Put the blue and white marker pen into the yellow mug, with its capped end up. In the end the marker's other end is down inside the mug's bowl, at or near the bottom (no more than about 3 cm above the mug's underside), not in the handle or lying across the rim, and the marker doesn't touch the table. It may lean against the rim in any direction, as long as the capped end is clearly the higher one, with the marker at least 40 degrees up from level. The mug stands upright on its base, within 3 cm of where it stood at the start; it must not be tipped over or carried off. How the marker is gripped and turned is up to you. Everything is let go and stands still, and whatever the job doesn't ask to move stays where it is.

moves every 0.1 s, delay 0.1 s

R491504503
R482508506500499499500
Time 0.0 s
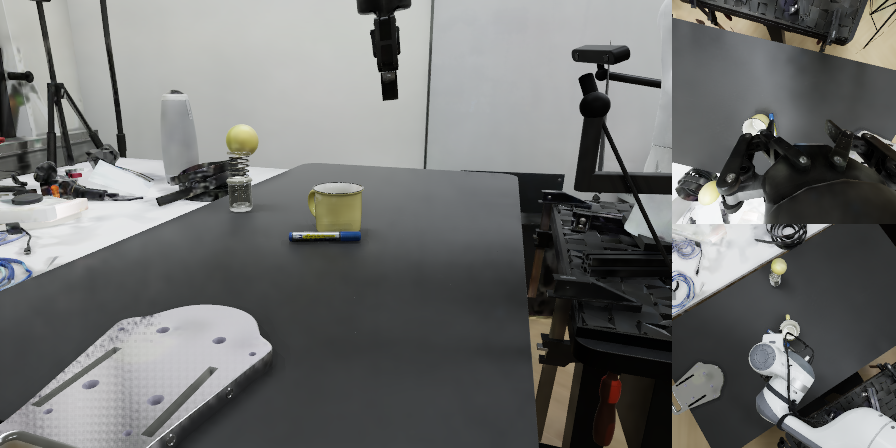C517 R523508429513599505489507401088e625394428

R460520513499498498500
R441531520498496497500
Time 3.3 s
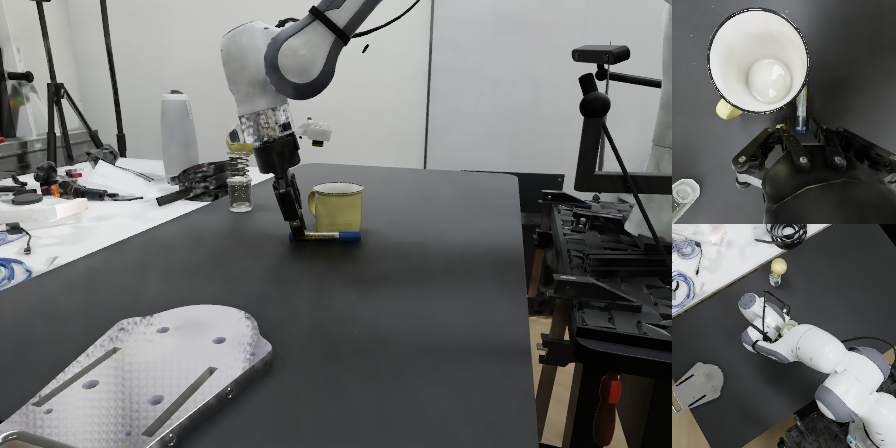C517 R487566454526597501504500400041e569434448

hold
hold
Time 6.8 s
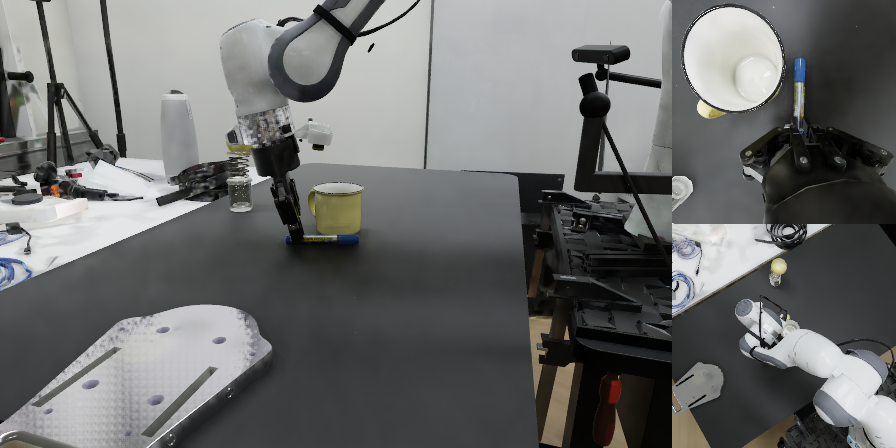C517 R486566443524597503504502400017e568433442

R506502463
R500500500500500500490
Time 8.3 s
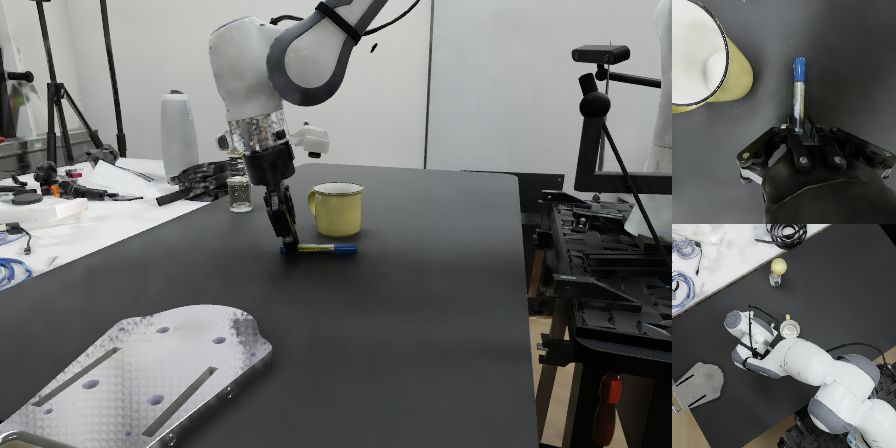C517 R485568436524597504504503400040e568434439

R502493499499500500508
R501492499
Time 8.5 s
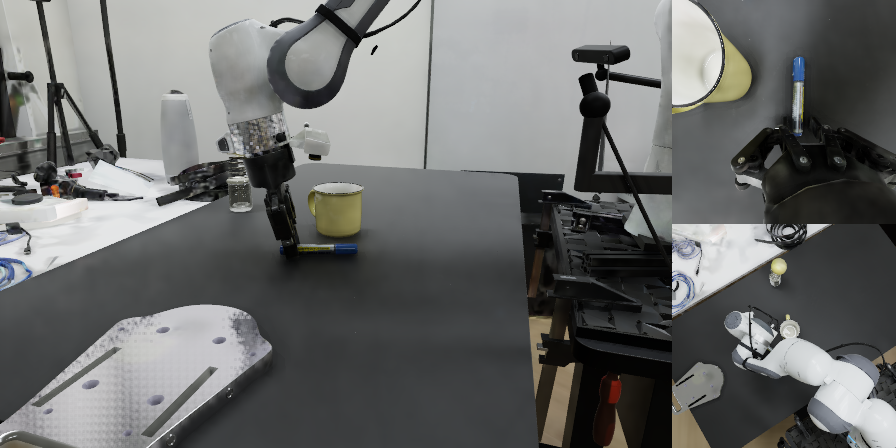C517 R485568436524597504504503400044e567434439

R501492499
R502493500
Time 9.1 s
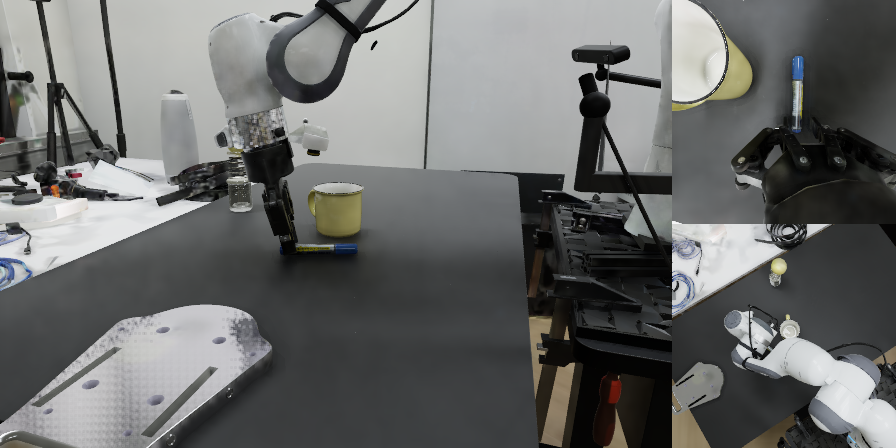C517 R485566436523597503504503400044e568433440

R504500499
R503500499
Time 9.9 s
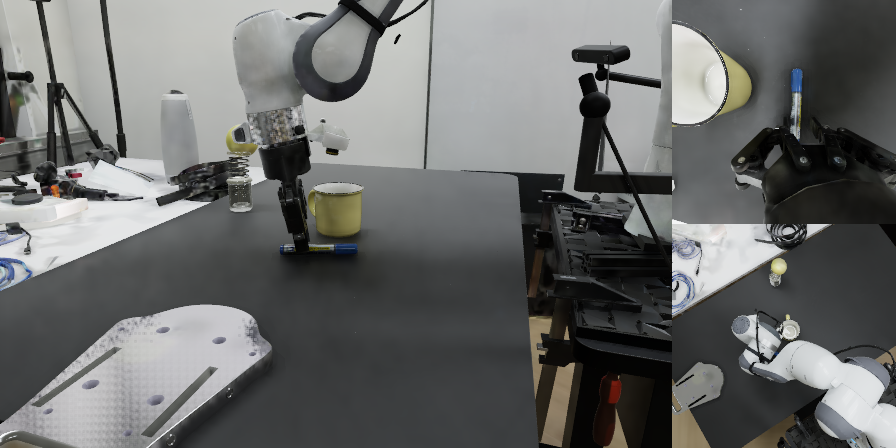C517 R492565436514599502504501400044e574424441

R546499505498496514500
R540500504499496511500
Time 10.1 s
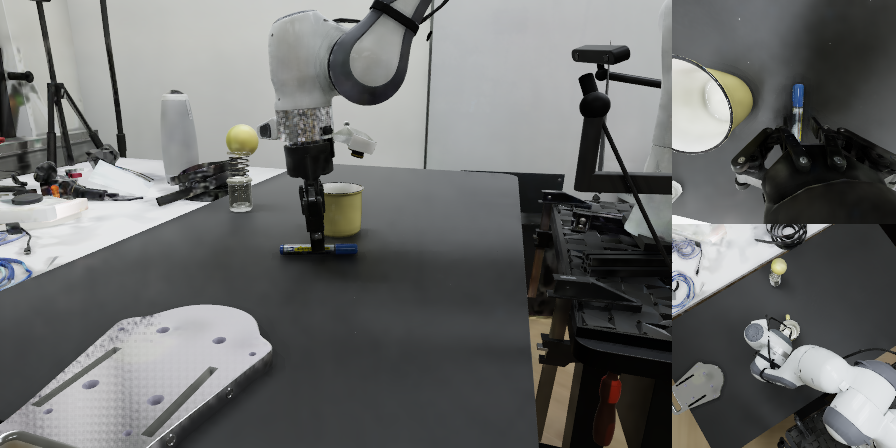C517 R501566437506600500505500400044e580418441

R527499502500497508500
R516499501500497506500
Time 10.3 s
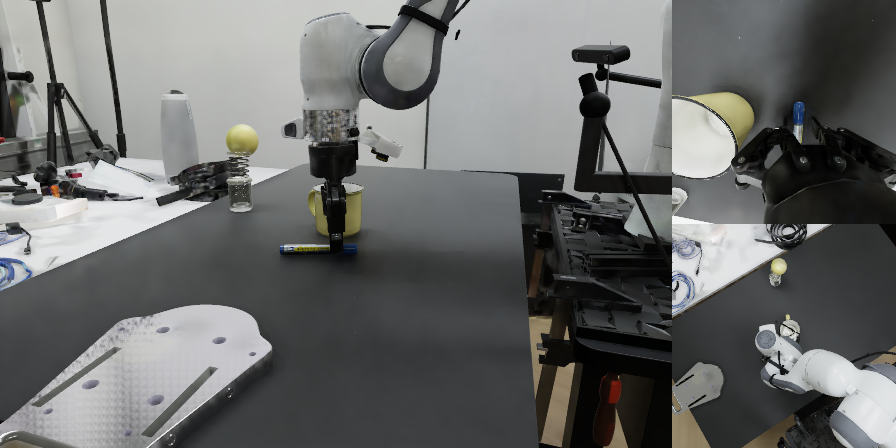C517 R506567437503600499505499400044e582416442

R506498501501497504500
R499498502501497503500
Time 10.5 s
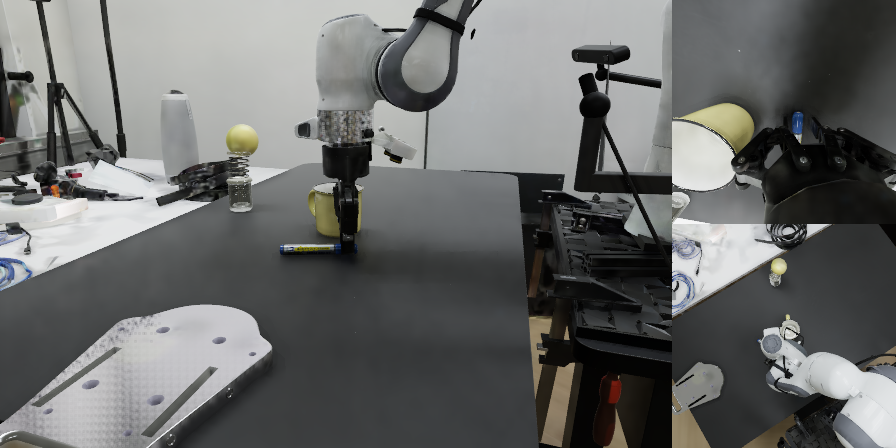C517 R509567437503600499505499400044e583415441

R494498502501497503500
R492498503501497503500
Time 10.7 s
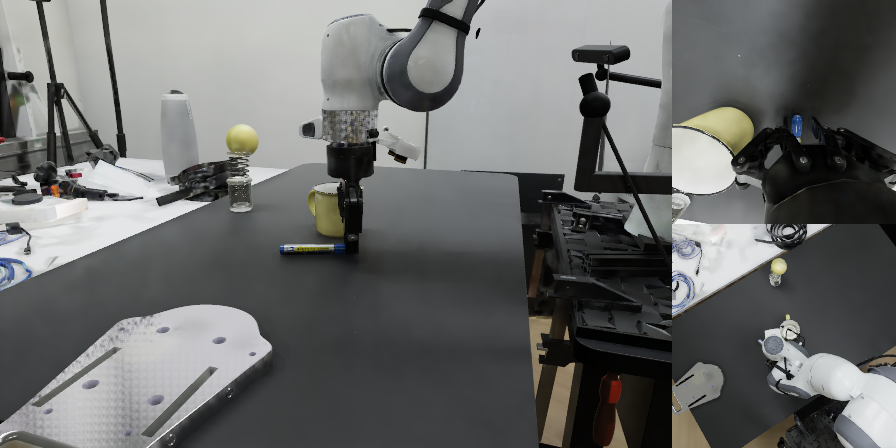C517 R509567437503600499505499400044e584414441

R492498503501497503500
R492498503501497503500
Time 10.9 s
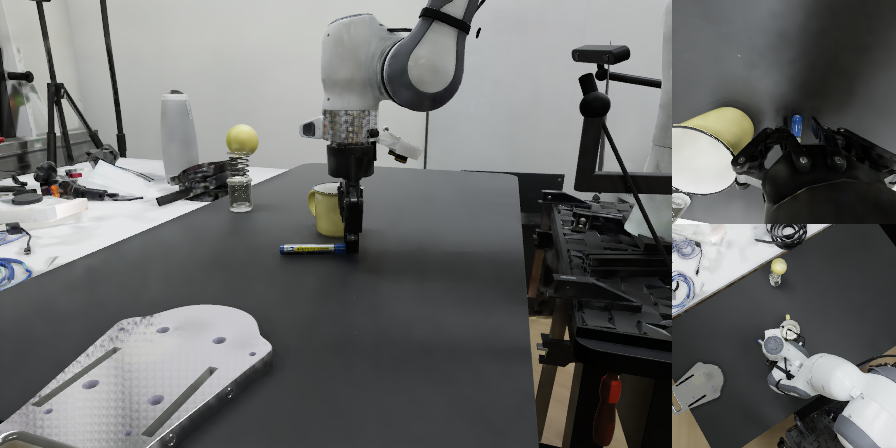C517 R509566437502600499505499400044e584414441

R493499503501497502500
R495499502
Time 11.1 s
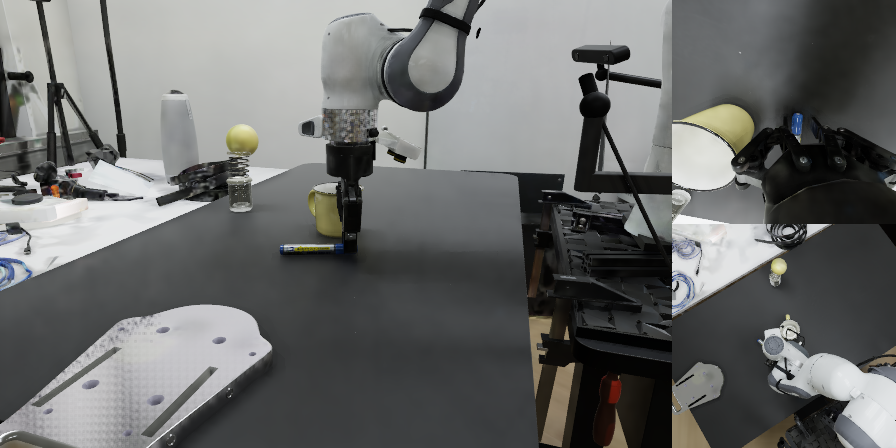C517 R508566437501600500506500400044e584414441

R497500501
R498500501
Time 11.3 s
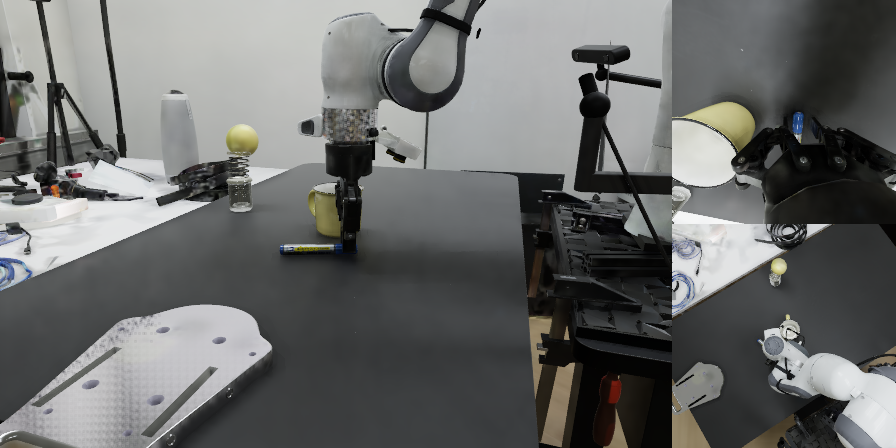C517 R507566437500600500507500400044e584414442

R498500500
hold
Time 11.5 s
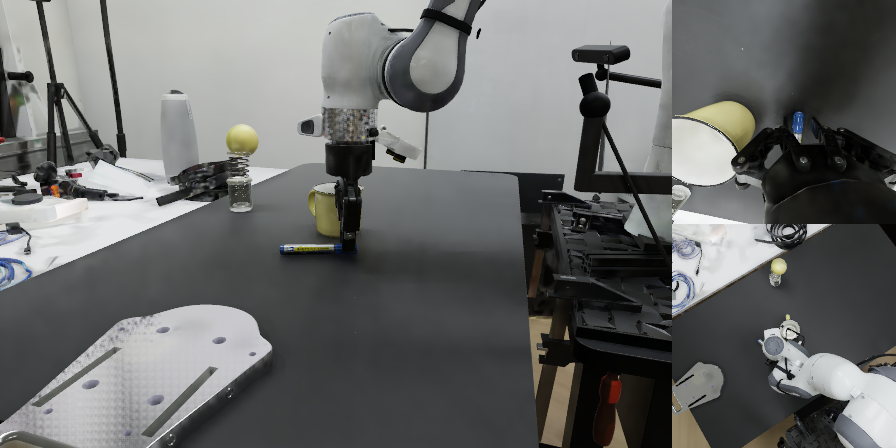C517 R507566437500600500508500400044e584414442

hold
hold
hold
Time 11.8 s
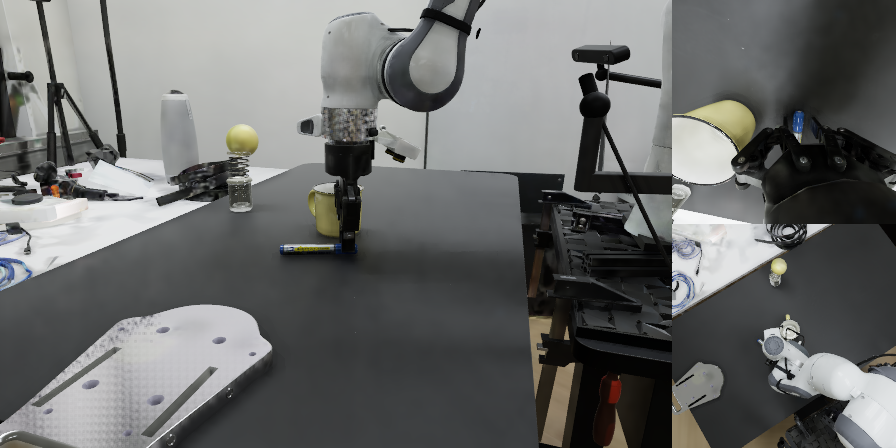C517 R507566437500600500508500400044e584414442

hold
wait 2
R499504501500500500482
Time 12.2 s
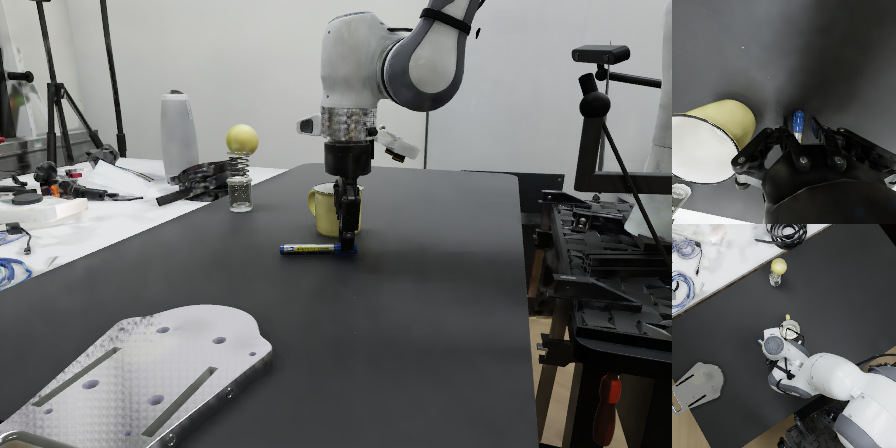C517 R507566437500600500508500400044e584414442

R498507502500500500482
R498507502500500500460
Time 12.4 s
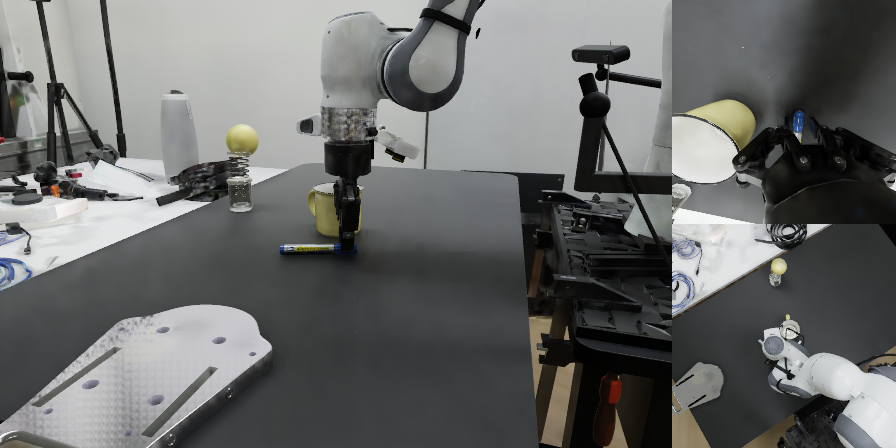C517 R507566437500600500508500400030e584414442

R498507502500500500470
R497507502500501500478
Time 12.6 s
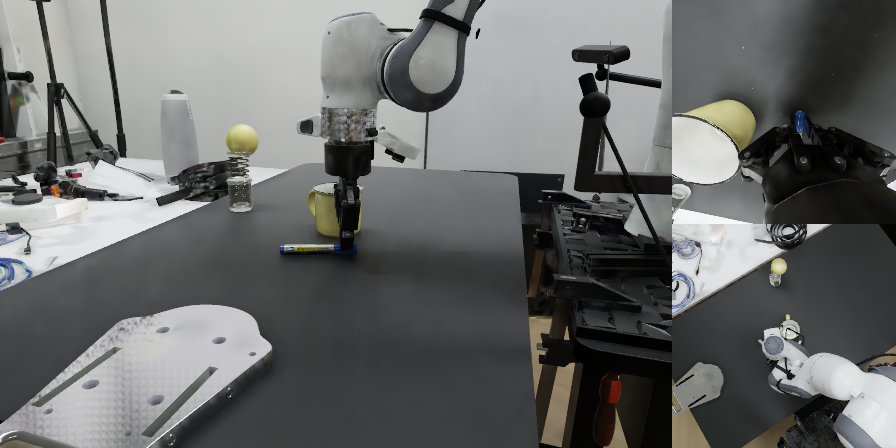C517 R507566438500600500508500400016e584414442

R498506501500500500484
R498506501500500500484
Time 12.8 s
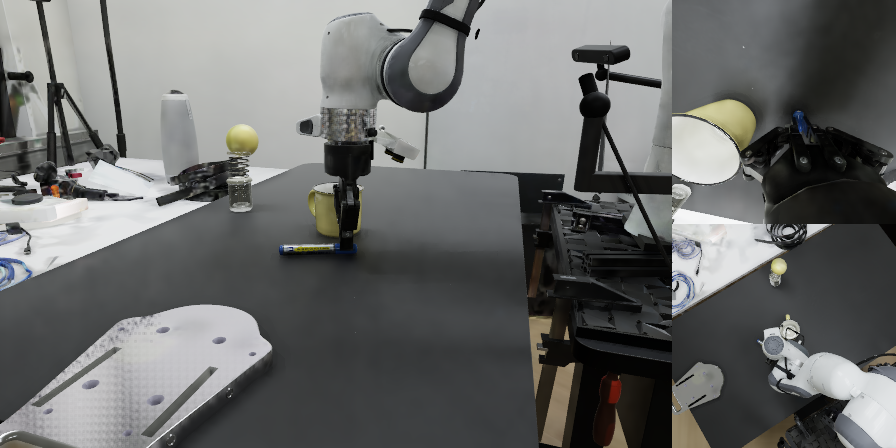C517 R506566438500600500508500400016e583415442

R499506500500500500484
R500506500
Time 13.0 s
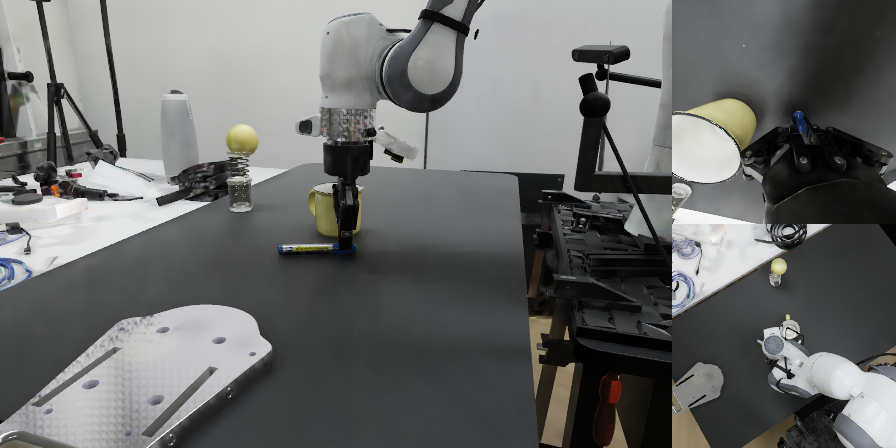C517 R506566438500600500508500400016e583415442

R500506500
R500506500
R500506500
R500506500
R500506500
R500495500500500499490
R500484501500500498490
R501460505501494490490
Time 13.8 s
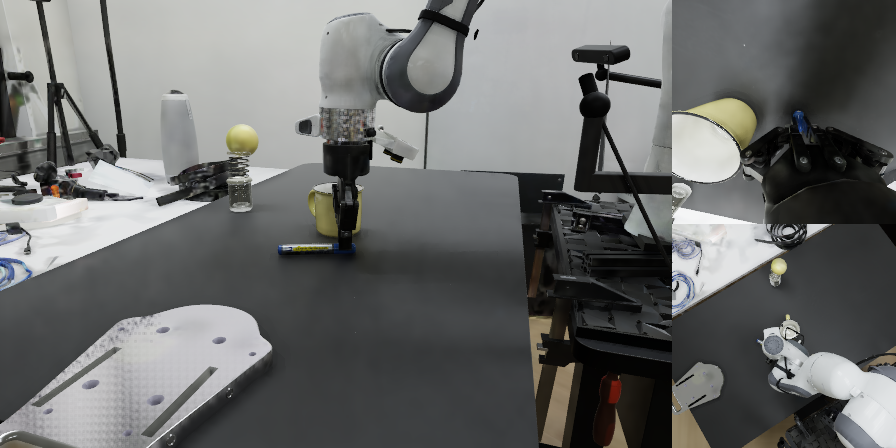C517 R506566438500600500508500400016e583415442

R503435509502489482490
R503419514504484476490
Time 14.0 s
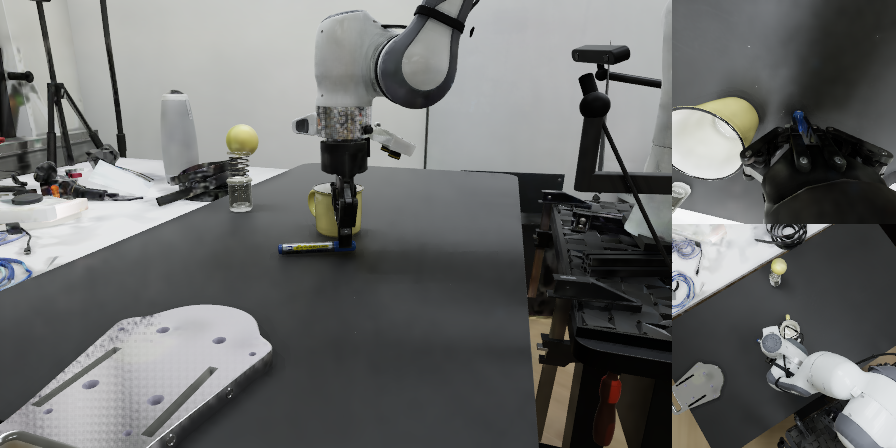C517 R506562440508600502513501401016e585414442

R504412515504482473490
R505420516506481471490
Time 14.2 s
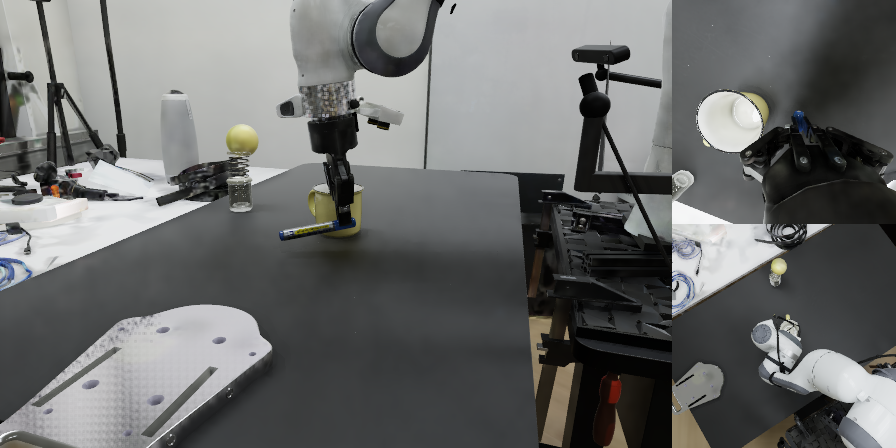C517 R507547445524597508524502403016e587411441

R506431517507480470490
R504444520510480470490
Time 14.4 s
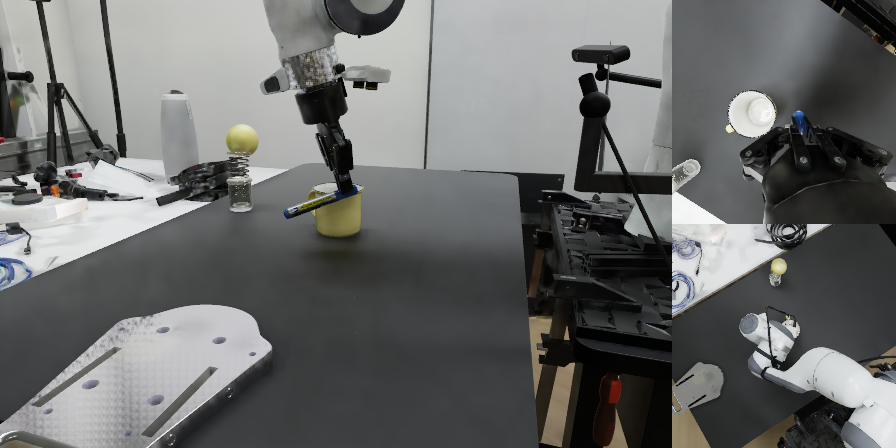C517 R508536449537592516534502406016e586412440

R501453521511479470490
R499461523513479470490
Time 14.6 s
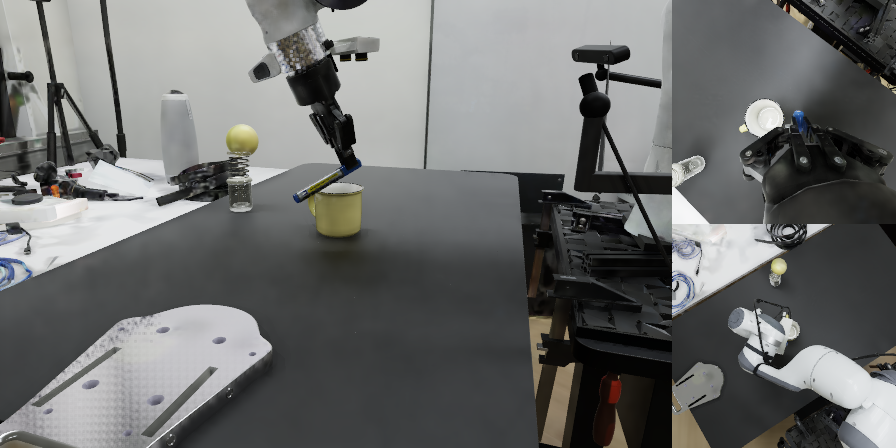C517 R509530452545586523542503409016e584414439

R497465525514480470490
R497468529516480471490
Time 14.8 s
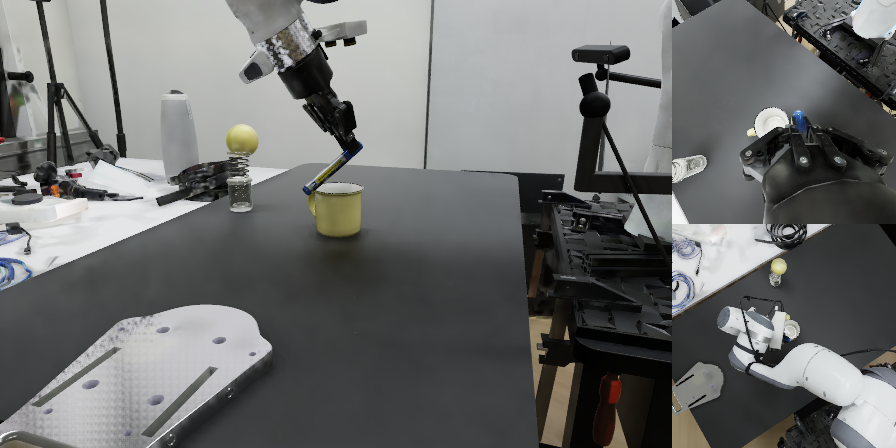C517 R510525457554576535552502415016e579418438

R497469531517480473490
R497472535519481475490
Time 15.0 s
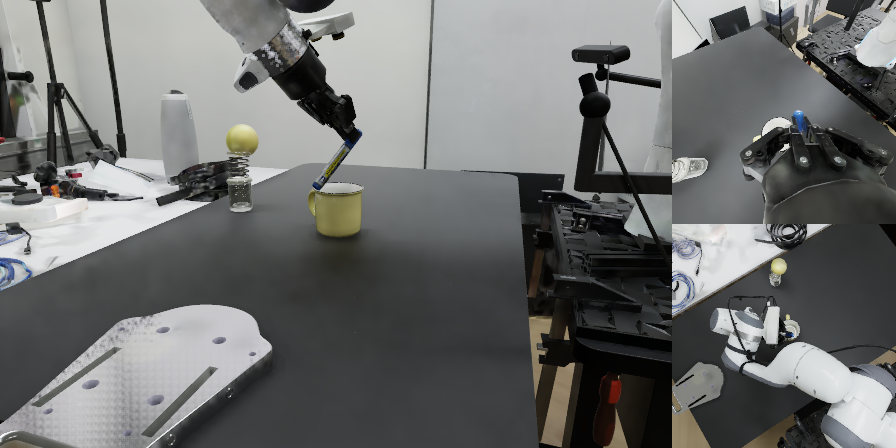C517 R509521463559564548562502421016e575423436

R498474538519481476490
R499481534516486481490
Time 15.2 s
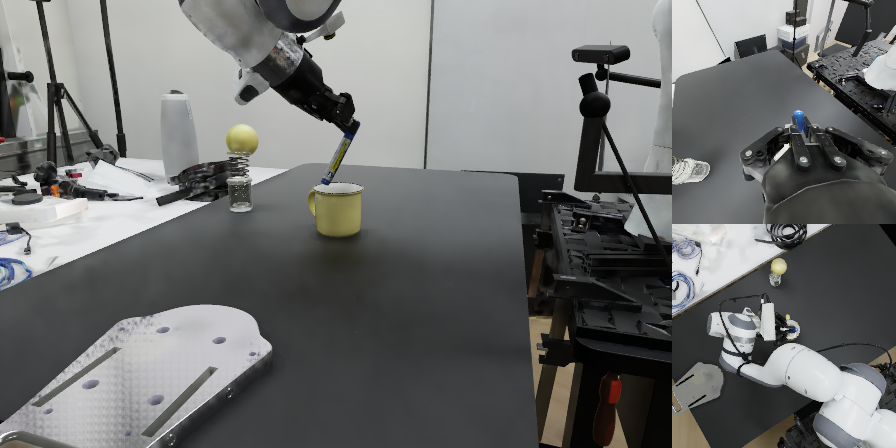C517 R509518471561548563571502430016e571428434

R501486529512490486490
R501489516506495492490
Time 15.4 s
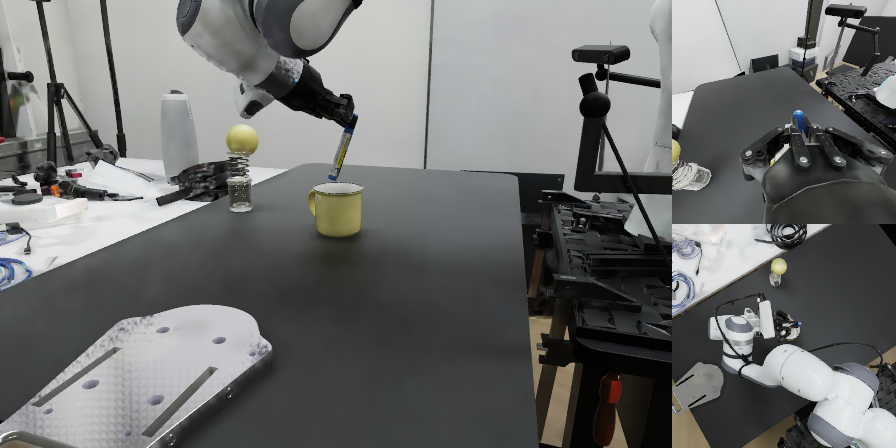C517 R509518475560541568575502433016e570429433

R501489506503498495490
R501487498
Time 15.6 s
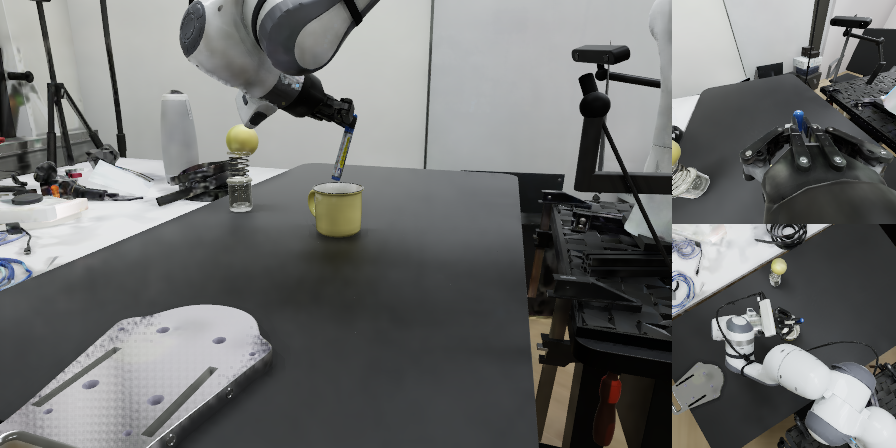C517 R509518478560538570576501435016e569431433

R501487494
R501488493
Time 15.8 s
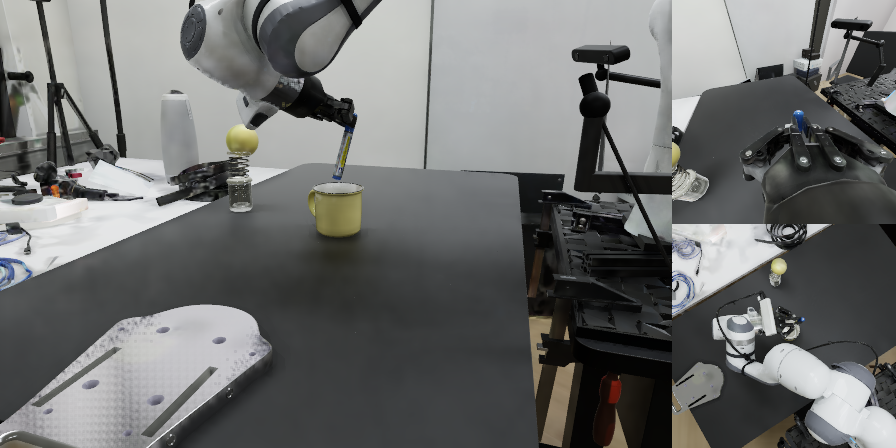C517 R509518478560538571576501435016e569431433

R501489493
R501491494
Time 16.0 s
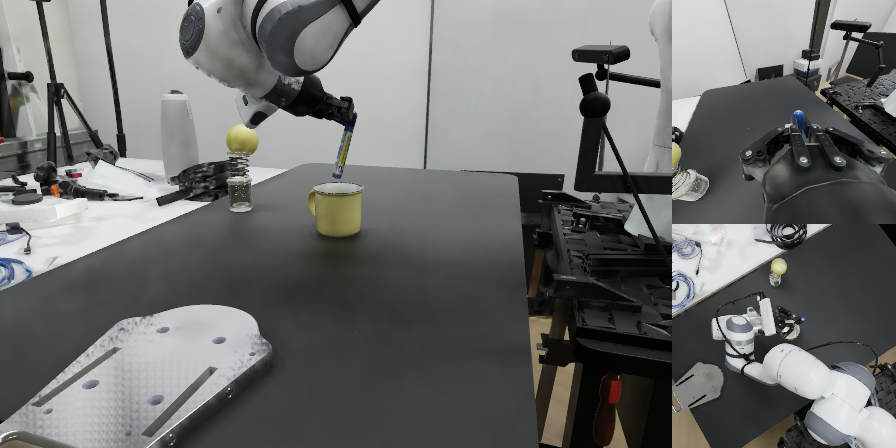C517 R509516477560537571576501435016e569431432

R502493496
R502496498
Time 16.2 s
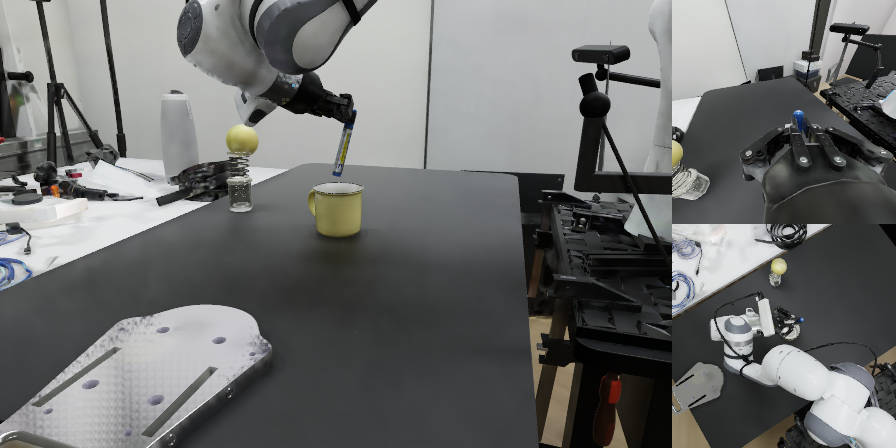C517 R508515476560536571576500435016e569431432

R503498500
R503499501
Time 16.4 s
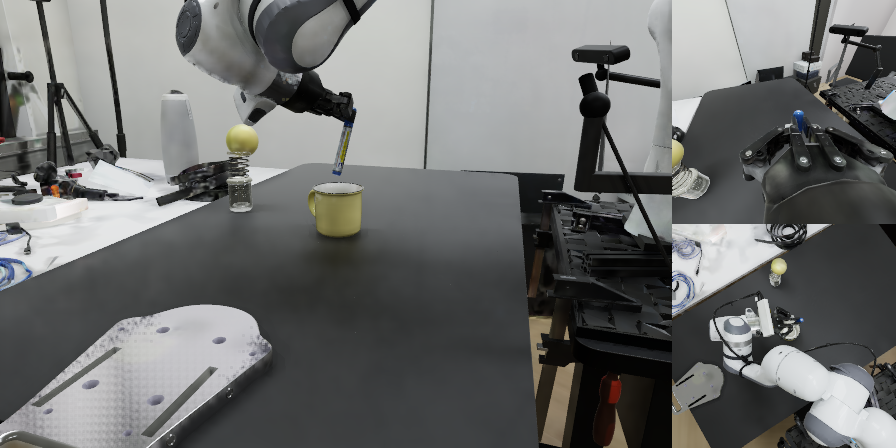C517 R508515476560536571576500435016e569431432

R503499500
R503500499
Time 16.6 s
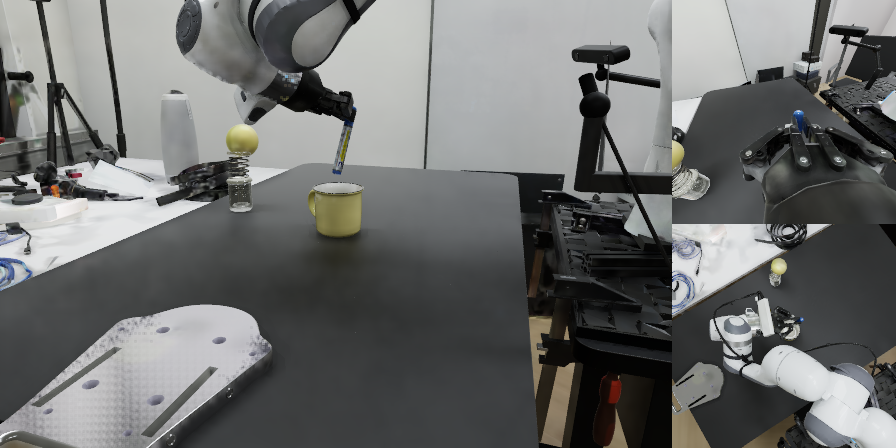C517 R508515477560536571576501435016e569431432

R503501498
R503502498
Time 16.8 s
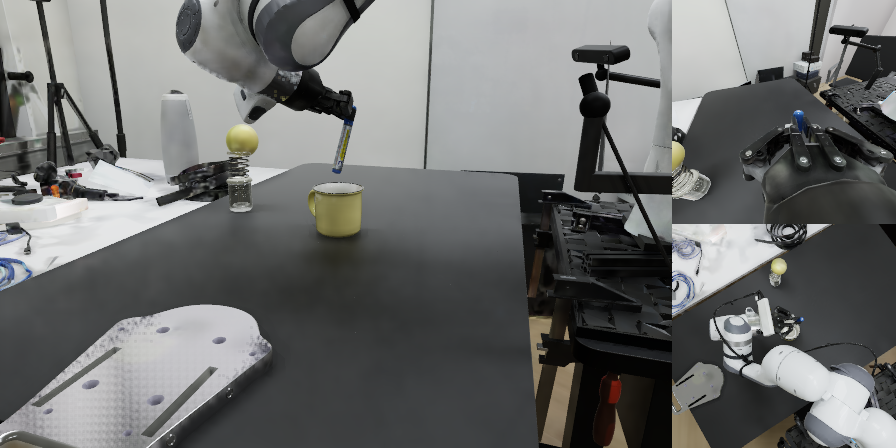C517 R508514477560536571576501435016e569430432

R503502499
R502502499
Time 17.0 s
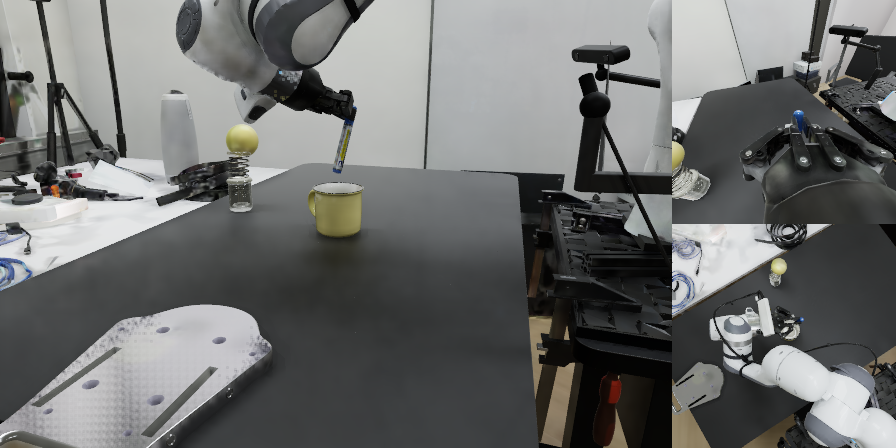C517 R509514477561536571576500435016e569430432

R501502499
hold
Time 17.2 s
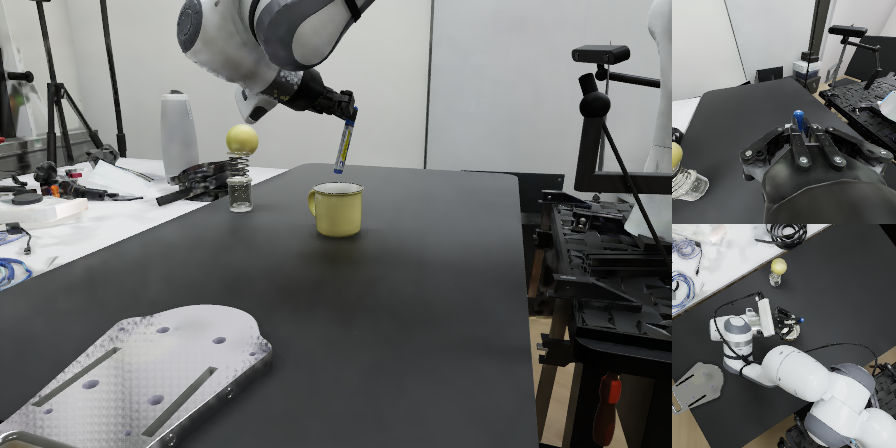C517 R509515476561536571576500435016e569430432

hold
hold
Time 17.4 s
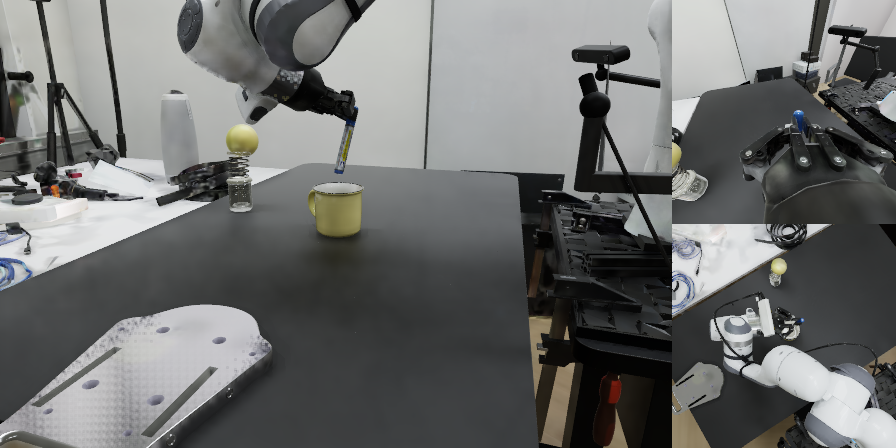C517 R509515476561537571576500435016e569430432

hold
R499509500
R499517500
R499533501
R499547501
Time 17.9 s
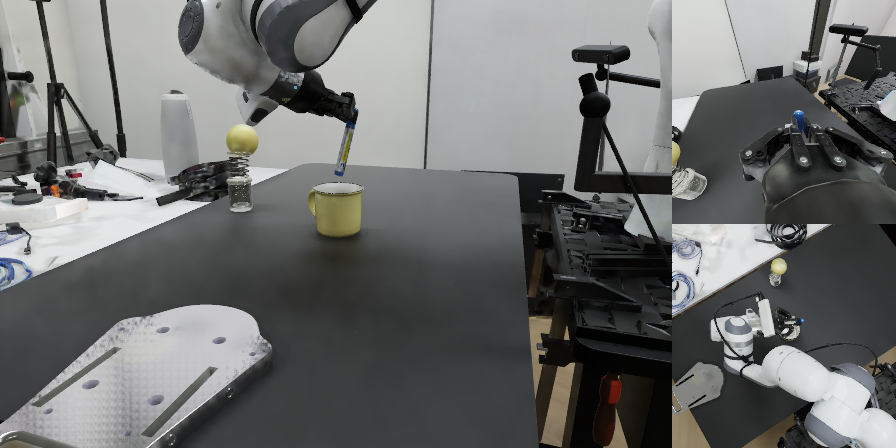C517 R510517476560537571576499435016e569431432

R499555502
R498557502
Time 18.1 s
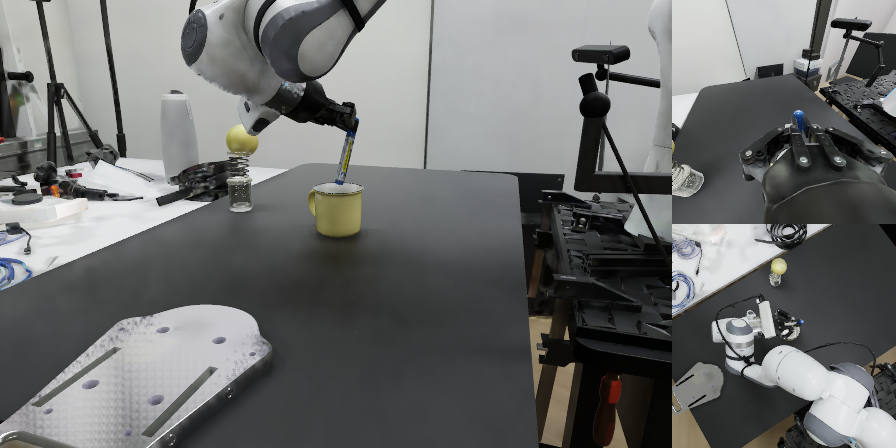C517 R510523476560538571577499436016e568433432

R497550503
R496543502
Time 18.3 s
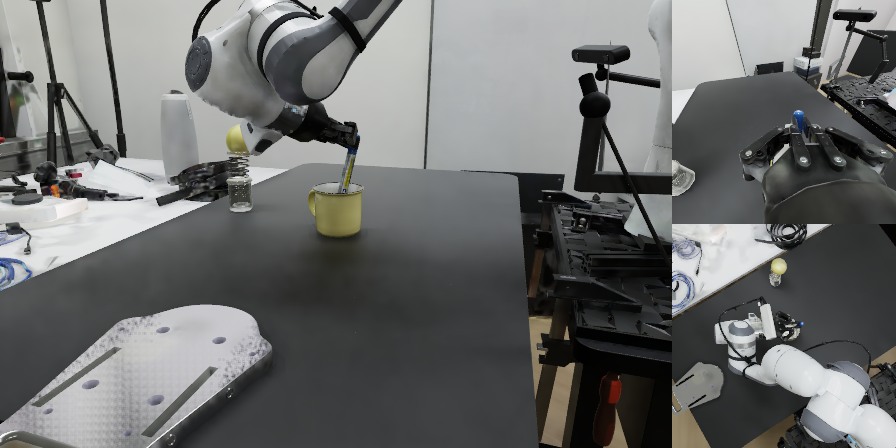C517 R511531476560537571577499436016e566436432

R493531502
R492523502
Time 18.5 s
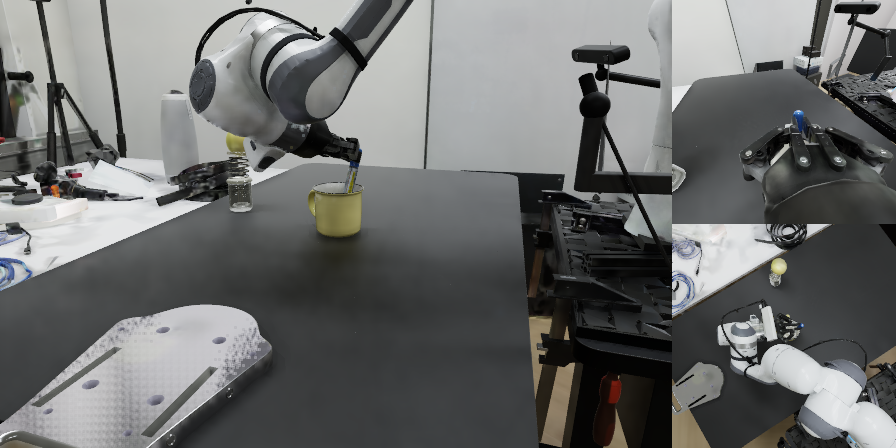C517 R511536476560537571577498436016e564438432

R491515502
R492510502
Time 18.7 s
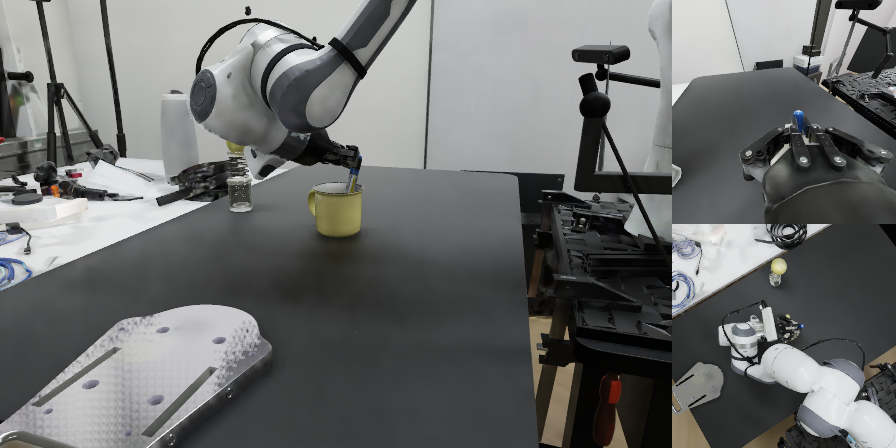C517 R511538476560537571577498436016e564440432

R492507502501501502515
R493507502501501502515
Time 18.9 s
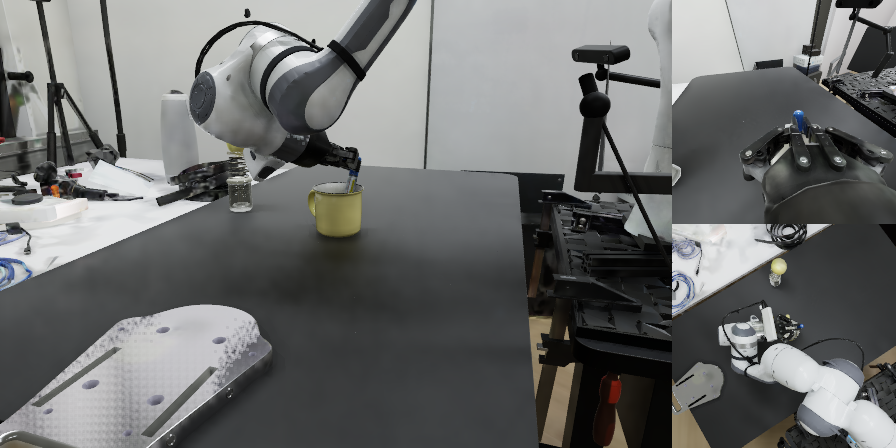C517 R511538476560537571577499436020e564440432

R493507502501501501532
R494507502501501501524
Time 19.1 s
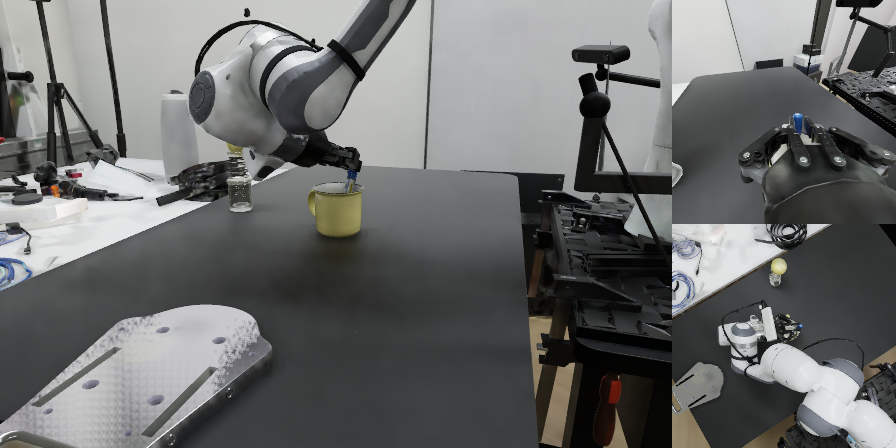C517 R511538476560538571576499436034e564440432

R490501496501501501540
R486495490501501501537
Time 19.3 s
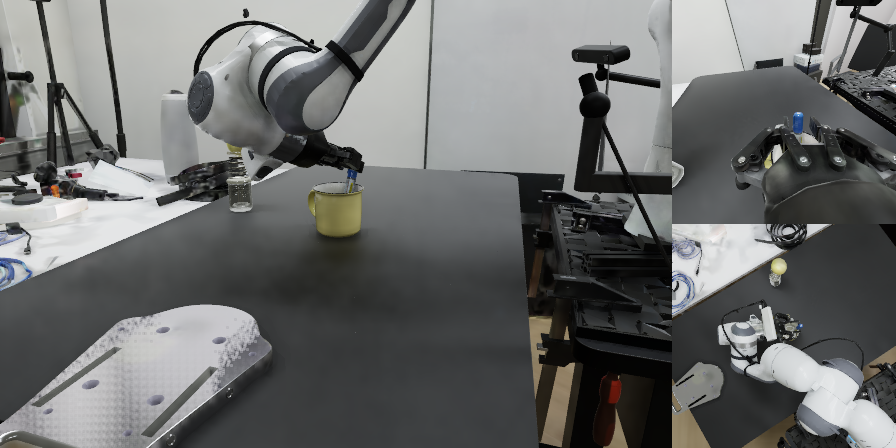C517 R510539476560538570576500435052e563441432

R482474482501500500536
R480454475501500499527
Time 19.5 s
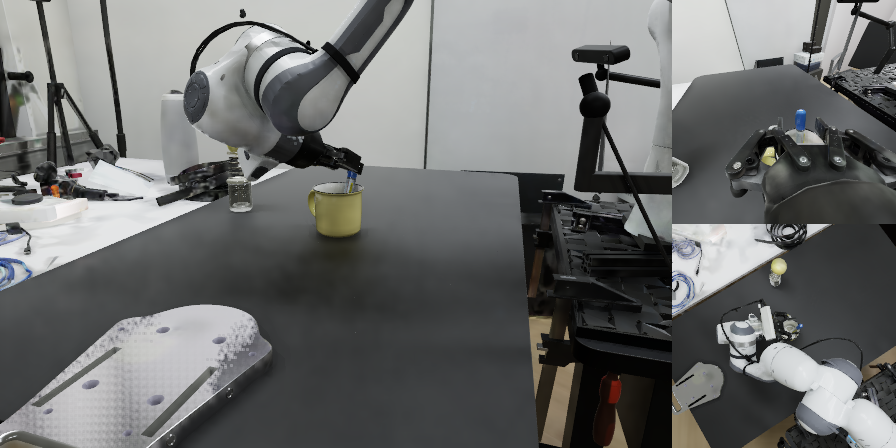C517 R507538475559539571576501435071e563442432

R483447475500500498518
R488448479499500498508
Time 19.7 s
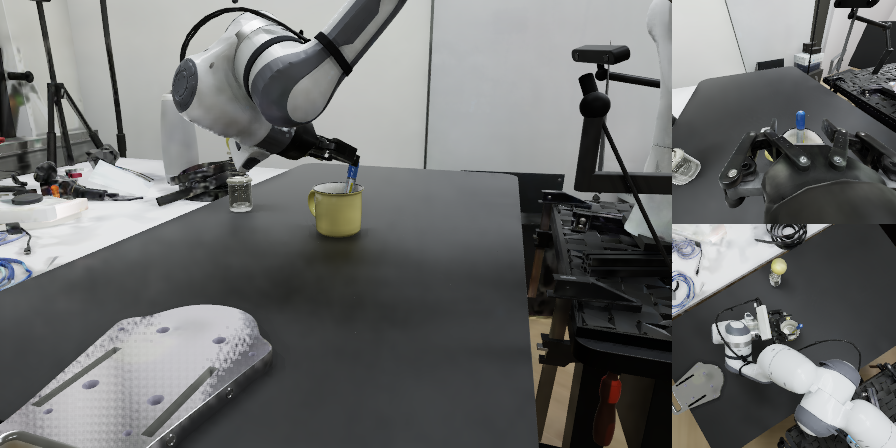C517 R503529471559538571576503435089e563442429

R495463487
R501477493499500497500
